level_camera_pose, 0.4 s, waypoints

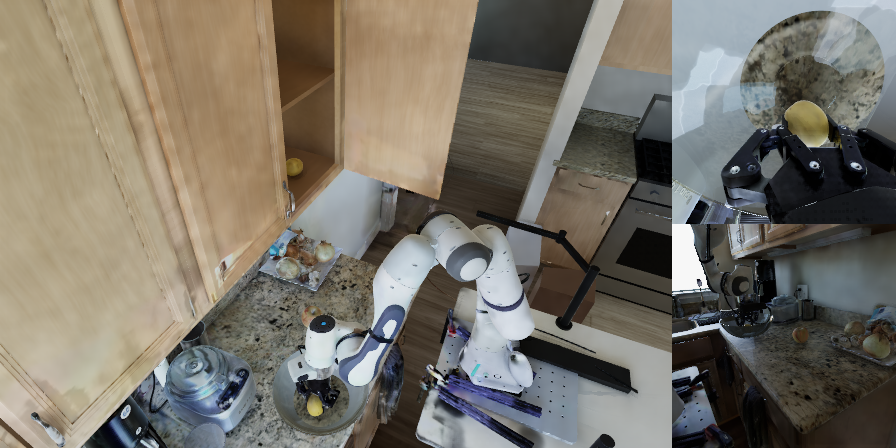R -62 1242 620, -8 98 -16, 91 0 -42, 53. Camera 1273, 0 64 77, 100 0 0
R484810405492598484591500458053

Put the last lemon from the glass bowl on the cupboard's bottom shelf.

R487775411488598483588503453014
